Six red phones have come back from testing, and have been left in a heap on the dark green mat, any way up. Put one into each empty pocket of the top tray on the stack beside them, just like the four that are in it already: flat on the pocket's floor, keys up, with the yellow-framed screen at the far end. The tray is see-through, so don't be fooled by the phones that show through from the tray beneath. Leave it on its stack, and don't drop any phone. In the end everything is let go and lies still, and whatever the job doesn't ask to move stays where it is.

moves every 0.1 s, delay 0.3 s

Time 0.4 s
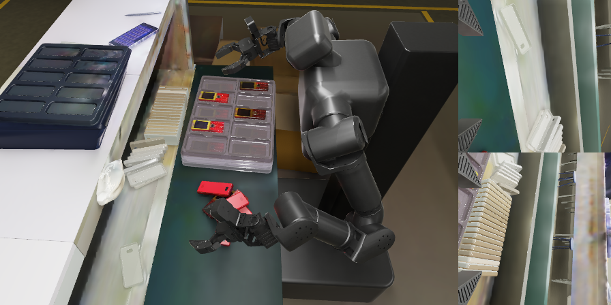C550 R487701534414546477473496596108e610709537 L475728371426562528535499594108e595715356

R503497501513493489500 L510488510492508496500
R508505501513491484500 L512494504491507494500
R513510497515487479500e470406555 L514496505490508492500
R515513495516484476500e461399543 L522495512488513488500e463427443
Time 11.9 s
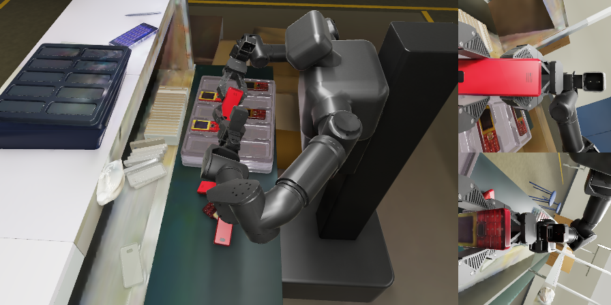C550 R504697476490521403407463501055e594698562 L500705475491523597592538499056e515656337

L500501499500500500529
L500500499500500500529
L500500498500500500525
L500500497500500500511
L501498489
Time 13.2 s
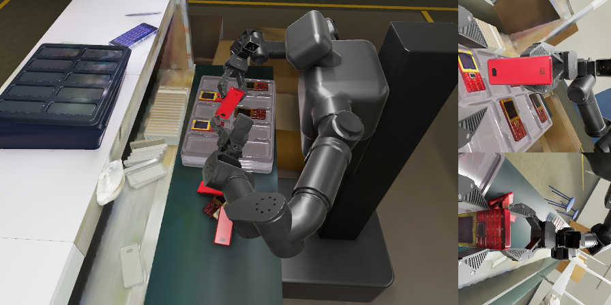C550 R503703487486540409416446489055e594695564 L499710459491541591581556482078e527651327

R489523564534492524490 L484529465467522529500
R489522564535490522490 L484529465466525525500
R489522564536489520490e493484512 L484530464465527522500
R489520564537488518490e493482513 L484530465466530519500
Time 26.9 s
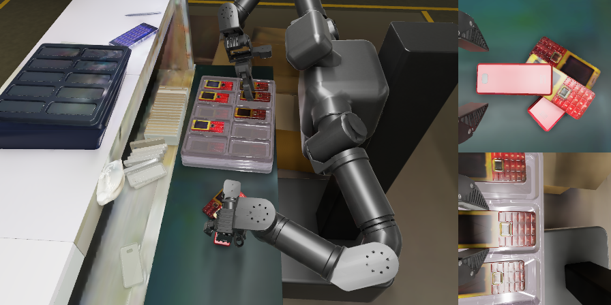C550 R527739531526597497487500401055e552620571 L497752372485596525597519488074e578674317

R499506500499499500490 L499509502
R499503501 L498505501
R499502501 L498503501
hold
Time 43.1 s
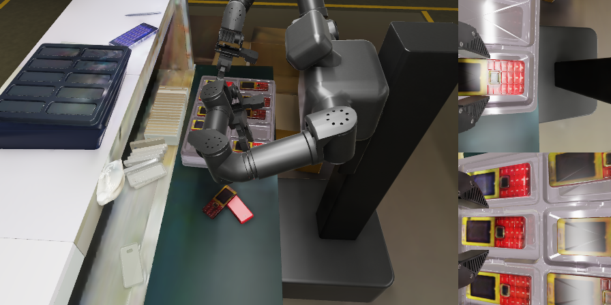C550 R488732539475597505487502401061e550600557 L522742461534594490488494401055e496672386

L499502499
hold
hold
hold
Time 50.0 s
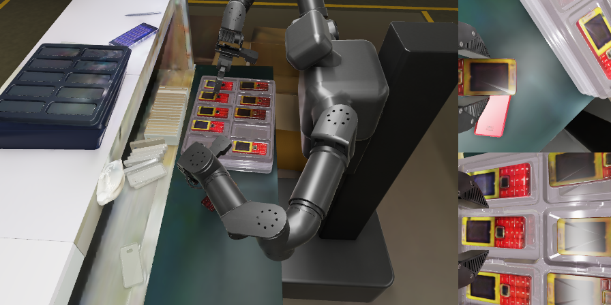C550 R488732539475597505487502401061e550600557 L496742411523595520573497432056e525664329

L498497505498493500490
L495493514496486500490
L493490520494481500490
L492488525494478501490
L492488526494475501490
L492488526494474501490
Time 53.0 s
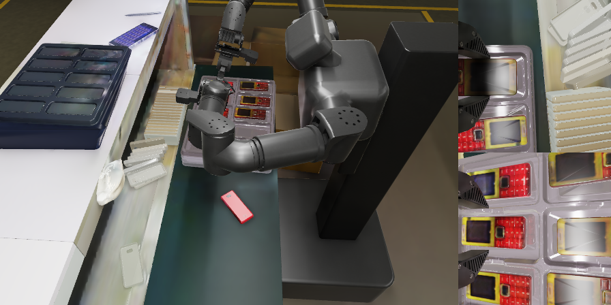C550 R488732539475597505487502401061e550600557 L476731466483598503514500599056e495649377

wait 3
L499507499
L498513500
L497519499
L498522499
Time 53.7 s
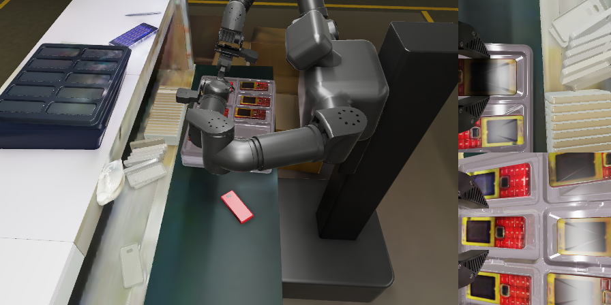C550 R488732539475597505487502401061e550600557 L476732467483598502513500599056e495650378

L498520498
L499516498
L499511499e500511500
L499508500e500510500
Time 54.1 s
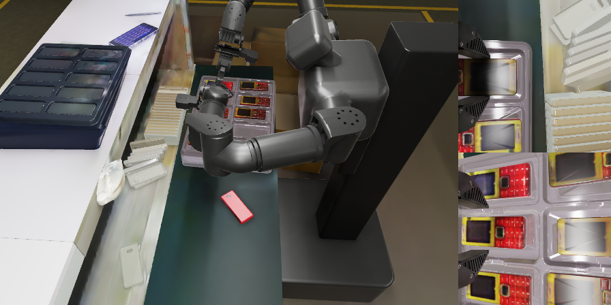C550 R488732539475597505487502401061e550600557 L475739467483599502513500599056e495653378

L500505500
hold
hold
hold
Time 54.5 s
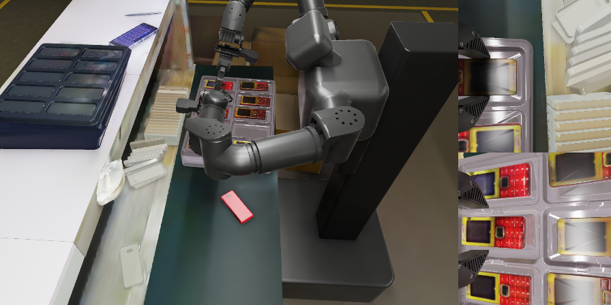C550 R488732539475597505487502401061e550600557 L475742467483599502512500599056e495656379

L500501499500500500514
L500501499500500500505
hold
hold
hold
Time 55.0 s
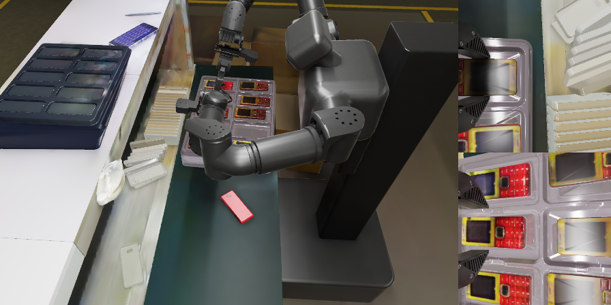C550 R488732539475597505487502401061e550600557 L475742466483598502512500599061e495656378

hold
L500494500
L500488500
L500478499
L500472498500501501500
L507477486500507501513
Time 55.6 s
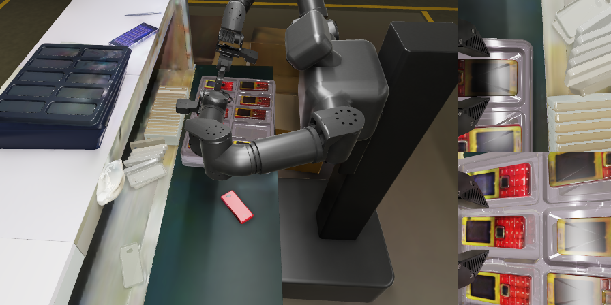C550 R488732539475597505487502401061e550600557 L475740466484599502512500599060e495655377

L514485474500512500513
L522496457500517500511
L527502448501521501505
L531508442500523500500
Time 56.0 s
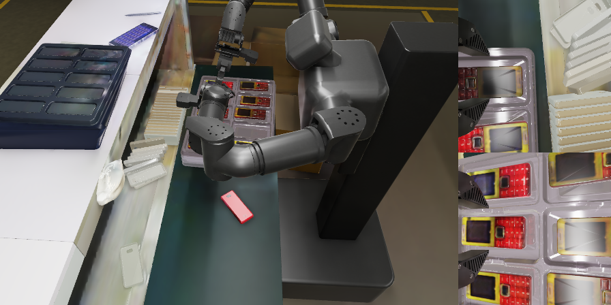C550 R488732539475597505487502401061e550600557 L478733460484599503521500598068e497651369

L532509443500523500500
L532512443500522501500e537510447
L532513443500522501500e542514450
L533516446500522500500
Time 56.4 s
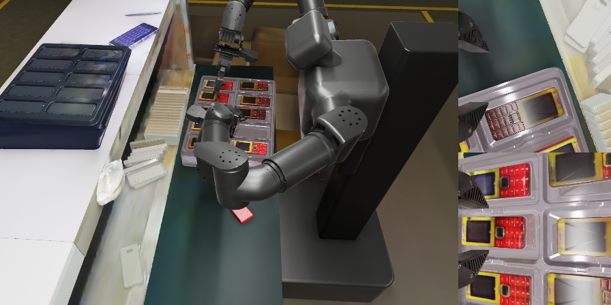C550 R488732539475597505487502401061e550600557 L491737435485598510555500584073e509651346

L530517448501521501500
L524514459501516501500
L519511469500512501500
L510505485500507501500
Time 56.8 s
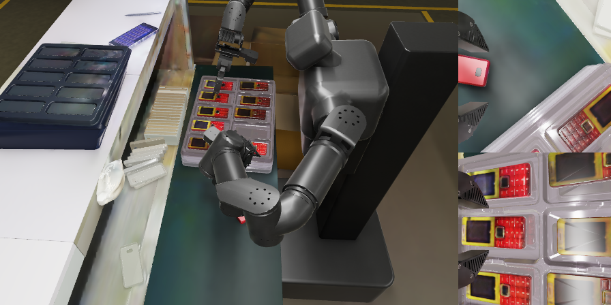C550 R488732539475597505487502401061e550600557 L502743416487598515576501565073e523654330

L505501495
hold
hold
hold
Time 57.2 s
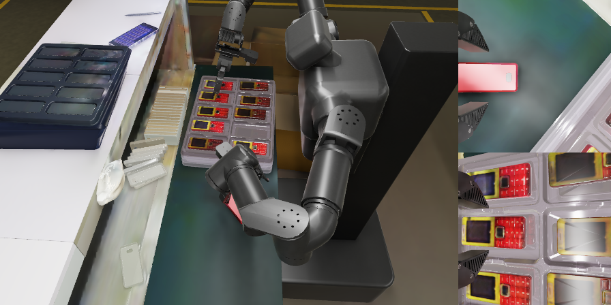C550 R488732539475597505487502401061e550600557 L507746407488598516583501556073e533656323

hold
L498506502502500501500
L497512504504500501500
L498519507504499501500
L497523508503499501500
L499522508
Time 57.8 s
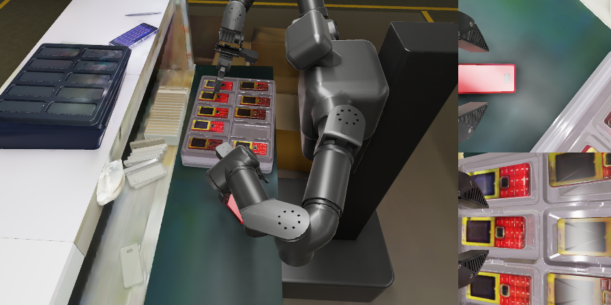C550 R488732539475597505487502401061e550600557 L506748408486597519583501556073e534657323

L499518506
L499513504
L499510503
L499506502
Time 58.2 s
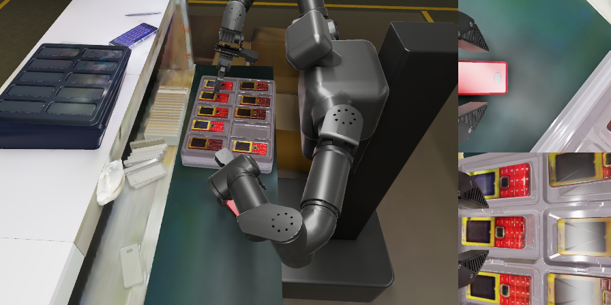C550 R488732539475597505487502401061e550600557 L504756411485597521583501556073e533660324

L500503501
L500502501
hold
L499501500500500500492
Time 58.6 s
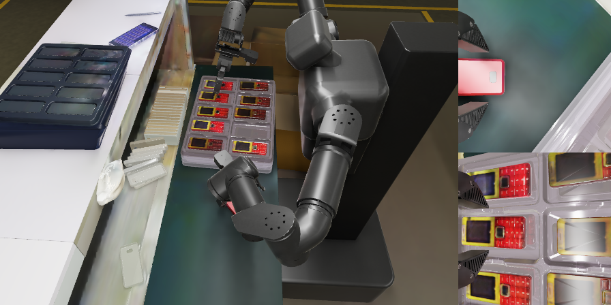C550 R488732539475597505487502401061e550600557 L504758412485597521583500556073e531661325

L499501500500500500492
L500501500500500500466
L500501501500500500470
L500499501500500500477
L500498500500500500484
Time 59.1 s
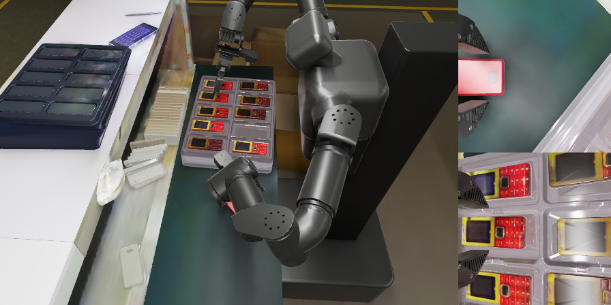C550 R488732539475597505487502401061e550600557 L504759412485597521583500556061e531661325

L499489500500500500483
L499479500500500500483
L496470500
L496466500
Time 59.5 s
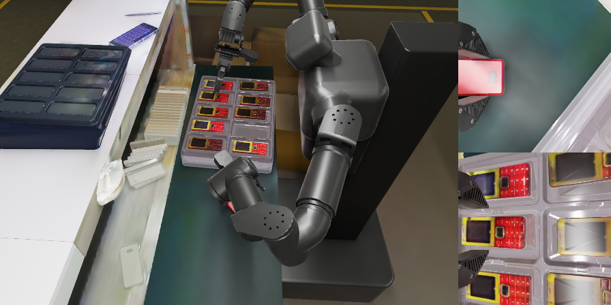C550 R488732539475597505487502401061e550600557 L505756412487597521582499557055e531660325

L495470500
L495475500e504497498
L496486500e503501499
L498495501
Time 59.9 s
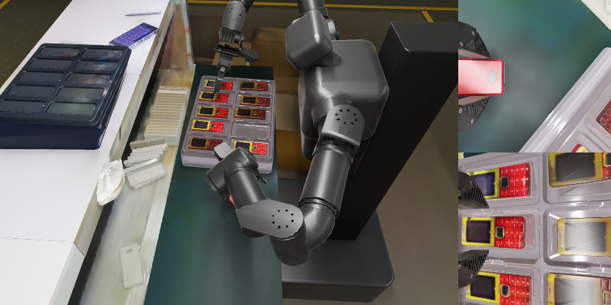C550 R488732539475597505487502401061e550600557 L505746412487597521582499557055e532657324

hold
hold
hold
R502498493496500501524 L498497503503499498490
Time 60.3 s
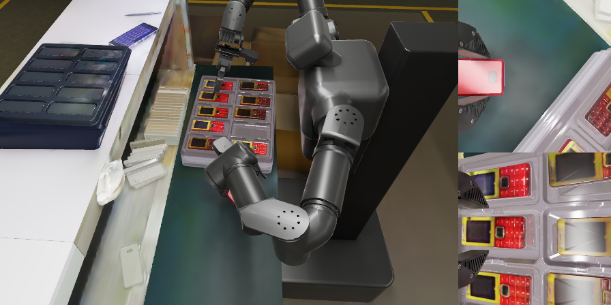C550 R488732539475597505487502401061e550600557 L504743412485597521583500557055e533657324

R503497486493500501524 L497494507507498496490
R506493470484500502519 L492487515515495492490
R507489456477499503507 L491482523521493488490
R509485447473499504500 L486478525524491485490
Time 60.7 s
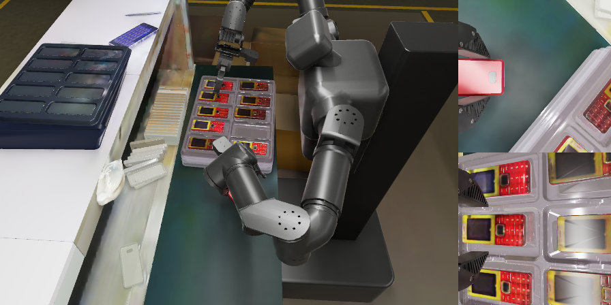C550 R488731536474597500487497401077e553601559 L504742414489596526582495557055e534657323

R509484443471500504500 L486477527525491482490
R510484441469500504500e524532527 L484477527525491481490
R510484442469499504500e519537526 L486477528525492480490
R511483441469499503500 L487478528525494479490
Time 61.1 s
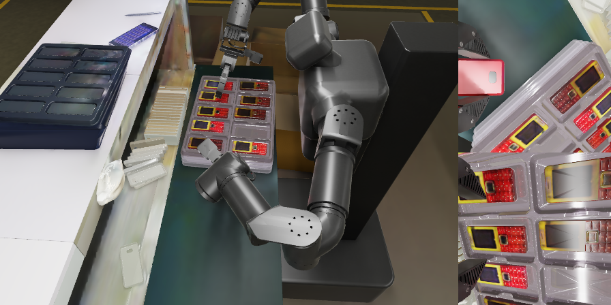C550 R492725513469587460490456411084e561609568 L500731426507580560568452555055e536658322

R510484441469499503500 L488479528524495478490
R511484441469499503500 L487479528523496477490
R512485441469499502500 L487479528523497477490e477524519
R512485442470498501500 L487480527523498476490e476528523
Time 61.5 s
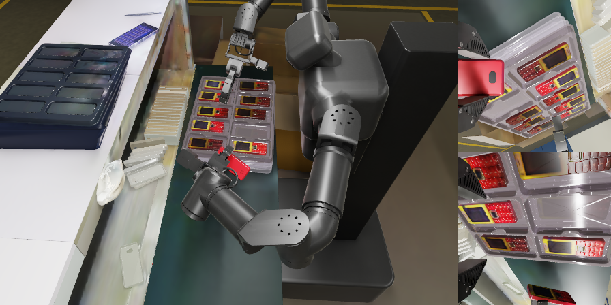C550 R495718492466563430494425434084e566624576 L497722437520552583547421539055e532661325

R511484443470498502500 L488479527523499476490
R507485450473499502500 L489484523518500481490
R505486456475499502500 L492488518514501485490
R502489471483499501500 L495495510508501491490
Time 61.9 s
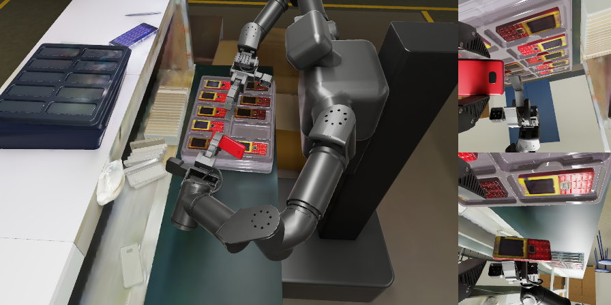C550 R500712466468524408499403475084e571656579 L492710450530509595513401505055e522670334

R501493483491500500500 L498499504503500496490
R499496494497500501500
R500498497
hold
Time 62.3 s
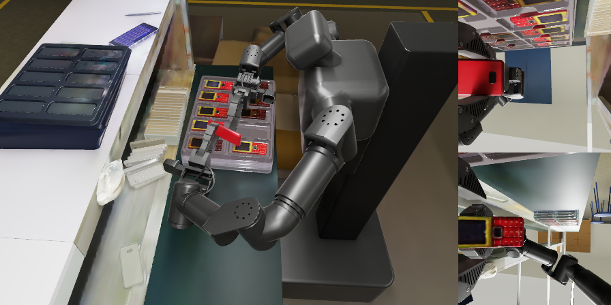C550 R502708456469505405500400494084e575680575 L490708454531496595502400495055e517674339

hold
hold
R498500495
R497501490
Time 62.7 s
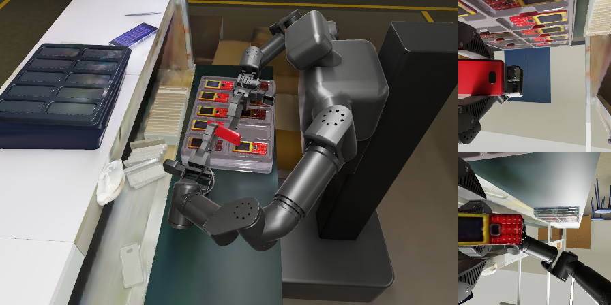C550 R501708455469505405501400495084e575683574 L490708454531496595501400495055e517674339

R496500485
R495500483
R495499485
R496499489
R497500493
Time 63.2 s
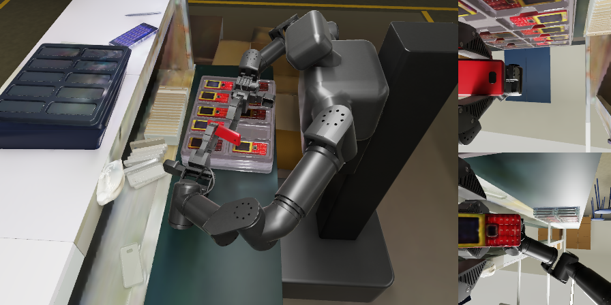C550 R500709450469505405501400495084e574686572 L490708454531496595501400495055e517674339

R497500495
R498500498
hold
R499500500499500500481
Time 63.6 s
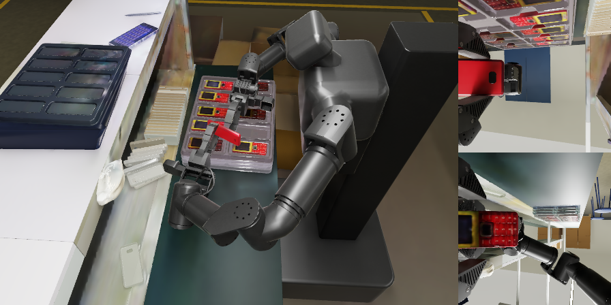C550 R499709447469504405501400495084e573690570 L490708454531496595501400495055e517674339

R499500499499500500481
R500500499500500500460
R500500499500500500467
R500500500500500500477
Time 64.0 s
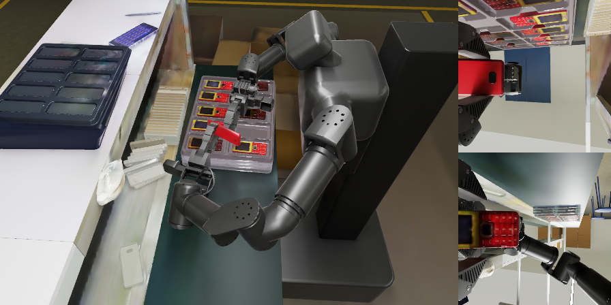C550 R499709447469504405501400496071e573691569 L490708454531496595501400495055e517674339

R500500500500500500484
R500500500500500500484
R500500500500500500484
L500500500500500500529
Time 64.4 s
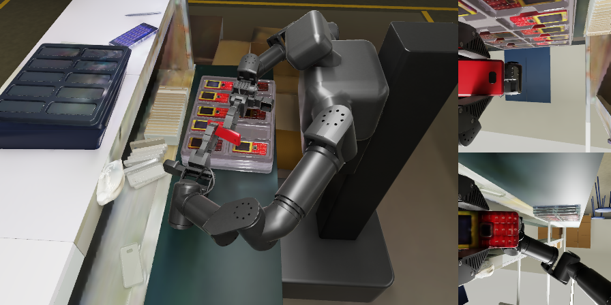C550 R499709447469504405501400495055e573691569 L490708454531496595501400495055e517674339

L500500500500500500529
L499501499500500500525
L499501497500500500512
L496502489
L494502480
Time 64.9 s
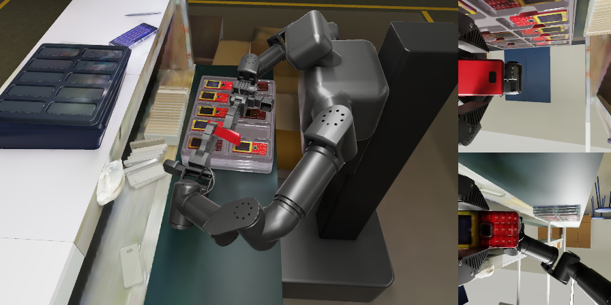C550 R499709447469504405501400495055e573691569 L490708454531495595501400494080e517674339

R502502502503499499490 L491502470
R504504505507499498490 L490500464
R510507512514498495490 L491500462
R513510518520497493490 L493499463
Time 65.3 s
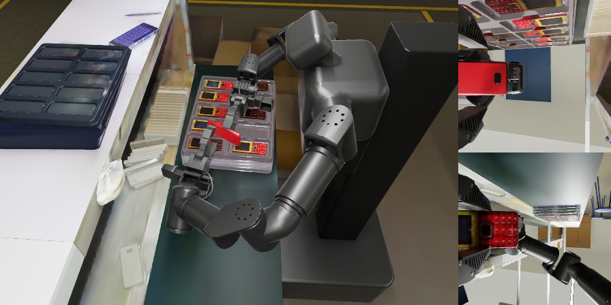C550 R499709447469506405500400494055e573689570 L489709447531495595501400494083e518673338

R516512522525496493490 L495499464
R517512524527495492490 L495498465
R518511524528494492490 L495499471e508501494
R517511524527494492490 L496499476e507502495
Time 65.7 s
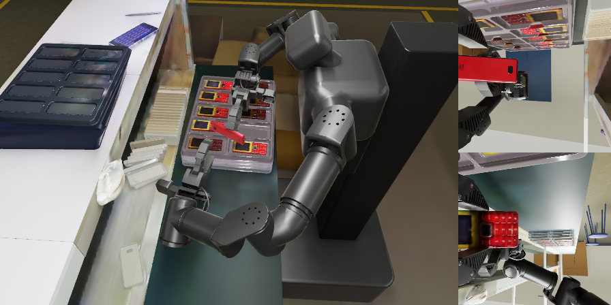C550 R504715453475534409491406467055e571679575 L486709431531495595501400494083e521671334

R517510523526494492490 L498499487
R517510523526494491490 L498499494
R516509521525494491490
R516509520524493490490
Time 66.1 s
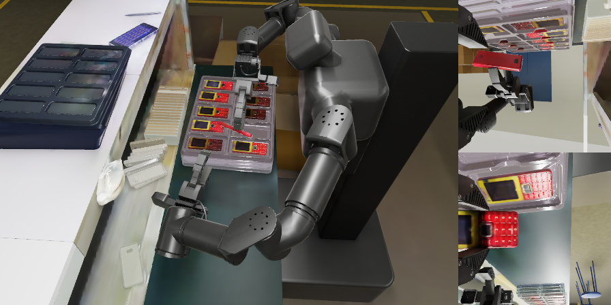C550 R513723466491574434482433428055e566672577 L485709422531495595501400495083e524671332

R517510519524493489490e470530480
R516510519524493489490e467525478
R516509517523493489490
R515510517522493489490
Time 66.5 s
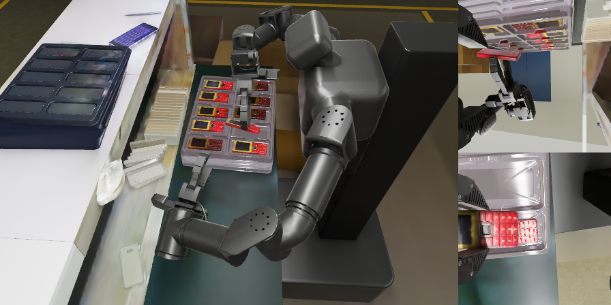C550 R519728475507592462481464409055e558678573 L485709421531495595501400495083e524671332

R511507511515495492490e469483494
R505505511511497496490
R502502507506499498490
R501500502
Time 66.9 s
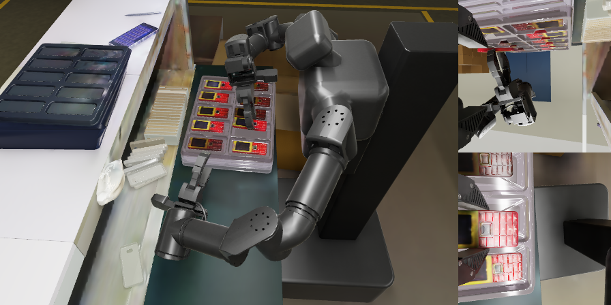C550 R526732482524597492486495401055e546682567 L485709421531495595501400495083e524671332

R500500500
hold
hold
R500505500
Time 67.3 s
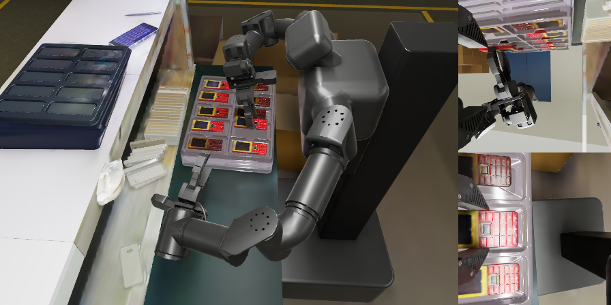C550 R526732484525597497487500401055e542678567 L485709421531495595501400495083e524671332

R501511500499499500490
R502518500
R503521501e499492503
R503518502e497489503
R500514504502499501490
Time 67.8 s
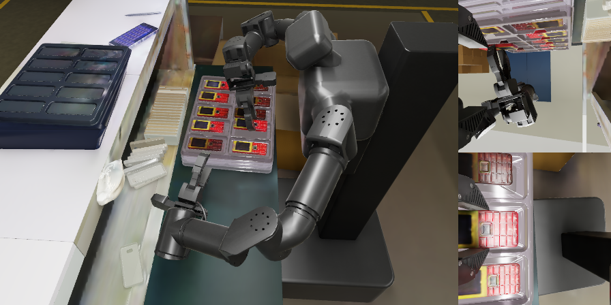C550 R526736484525597496488499401055e542678567 L485709421531495595501400495083e524671332

R500509502
R501506500
R501503500e496489502
R501502500e495487503
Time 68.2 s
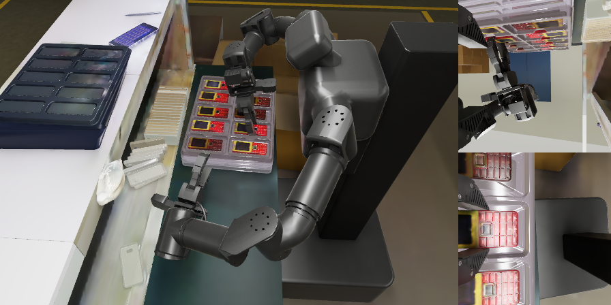C550 R527742484525597497488500401055e542676567 L485709421531495595501400495083e524671332

R498500502
hold
R500500500499500500514
R500501500499500500506
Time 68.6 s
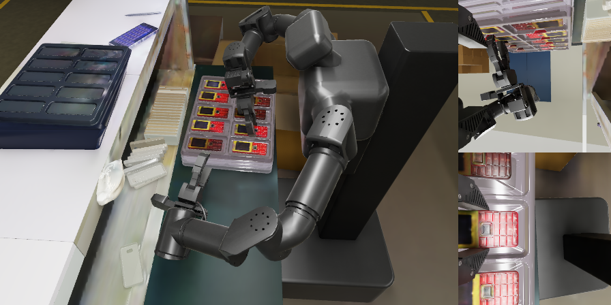C550 R527743484525597497489500401055e541674568 L485708421531495595501400495083e524671332

hold
Re498495501
Re498495501
hold
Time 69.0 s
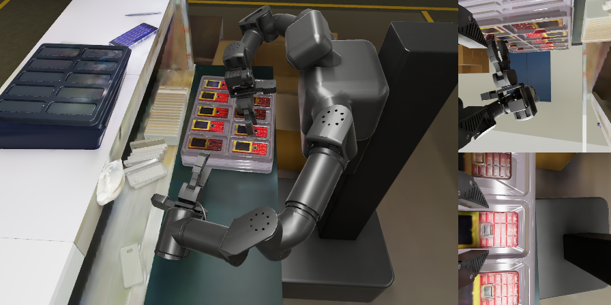C550 R527743484525597497489499401061e540674568 L485708421531495595501400495083e524671332

hold
hold
R500494500
R500488500
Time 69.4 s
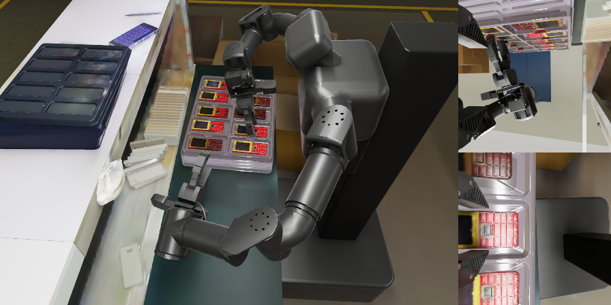C550 R527743484525597496489499401061e540672568 L485708421531495595501400495083e524671332

R500478500
R499470500
R498467500500500501540e494479503
R497467500500500501540e494477503
R497474500501500502532
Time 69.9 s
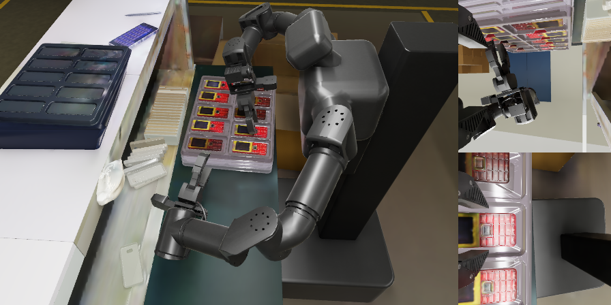C550 R528734484526596496488499401065e539669569 L485708421531495595501400495083e524671332

R498482500501500502514
R499490500
R499496500e499493501
hold
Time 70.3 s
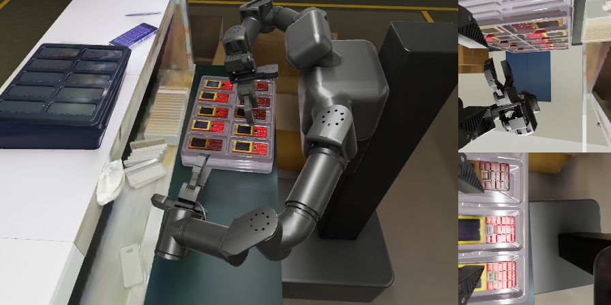C550 R527725484525597497488500401101e538664569 L485708421531495595501400495083e524671332

hold
hold
hold
hold
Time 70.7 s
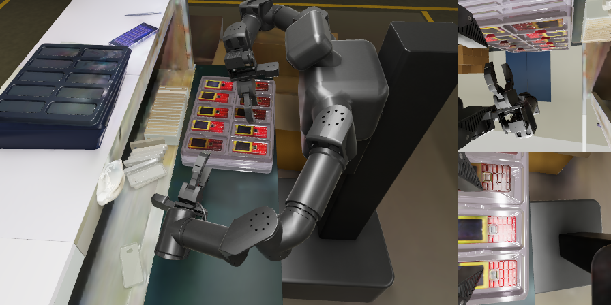C550 R527724484524597497488500401101e538662569 L485708421531495595501400495083e524671332

hold
hold
hold
hold
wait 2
